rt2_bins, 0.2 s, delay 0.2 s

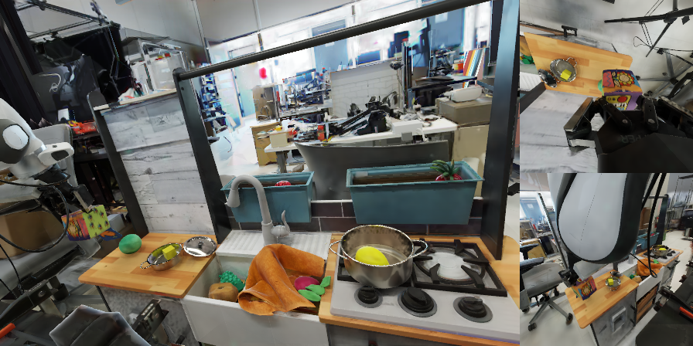R 561 363 298, 27 7 -96, -26 97 0, 66. Camera 188 -407 537, 85 42 -31, 38 -90 -20

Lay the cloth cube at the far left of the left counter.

0 128 128 128 128 127 128 180
